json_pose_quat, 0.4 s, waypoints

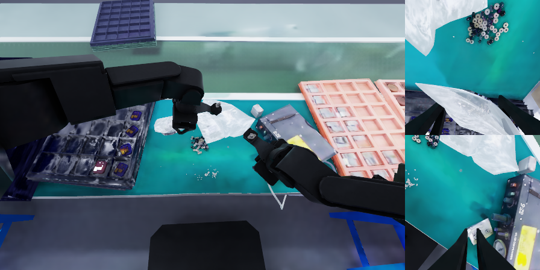R 415 -162 120, 48 4 -88, 62 -72 30, 11. L 549 74 118, 1 25 -97, -100 -3 -2, 64. Base. Camera 221 22 603, 50 -3 -87, -5 -100 1
{"right": {"position": [0.415, -0.162, 0.120], "rotation": [0.074, 0.898, 0.364, 0.237], "gripper": 0.011}, "left": {"position": [0.549, 0.074, 0.118], "rotation": [0.094, -0.712, 0.691, 0.083], "gripper": 0.064}, "base": [0.000, 0.000, 0.000]}

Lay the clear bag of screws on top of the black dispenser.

{"right": {"position": [0.408, -0.126, 0.143], "rotation": [0.088, 0.893, 0.292, 0.330]}, "left": {"position": [0.544, 0.047, 0.137], "rotation": [0.051, -0.821, 0.564, 0.070], "gripper": 0.054}}
